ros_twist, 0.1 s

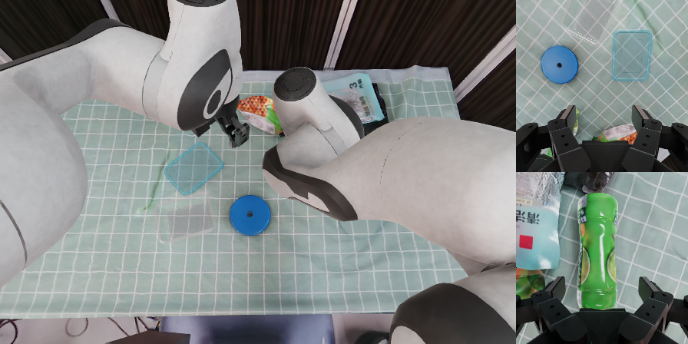R 549 -126 96, 10 -23 -97, -91 -42 1, 85. L 511 78 249, 0 0 -100, 67 74 0, 65. Camera 192 -10 842, 37 1 -93, 8 -100 2

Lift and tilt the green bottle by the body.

right_twist: {linear: {x: 0.004, y: 0.002, z: 0.004}, angular: {x: 0.00, y: 0.00, z: 0.00}}
right_gripper: {position: 0.085}
left_twist: {linear: {x: 0.000, y: 0.000, z: 0.000}, angular: {x: 0.00, y: 0.00, z: 0.00}}
left_gripper: {position: 0.065}
